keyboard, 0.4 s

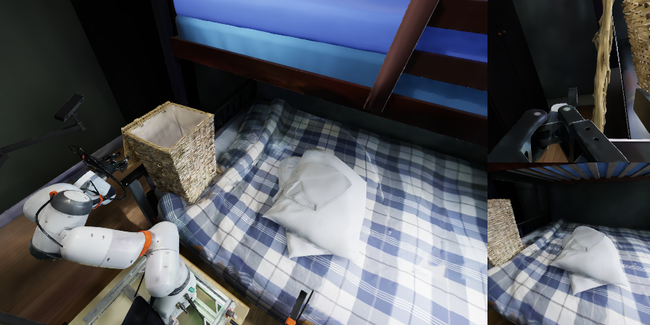R -684 908 924, 33 8 94, 91 24 -34, 55. Camera 1258, 0 72 69, 100 0 0

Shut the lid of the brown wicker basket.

> a3 r11 w34 i2 q2 j6 x1
